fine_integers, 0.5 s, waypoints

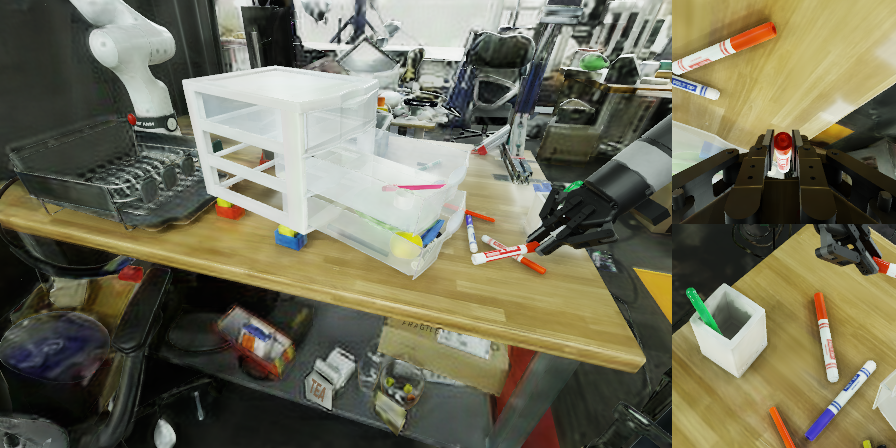R 424 8 100, 25 59 -77, -95 30 -8, 16. Camera 192 537 433, 73 -39 -55, -47 -88 1
42381,751,10015,-15100,20005,4482,1614

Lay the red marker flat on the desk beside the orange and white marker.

41881,2373,2415,-14211,20177,5521,29
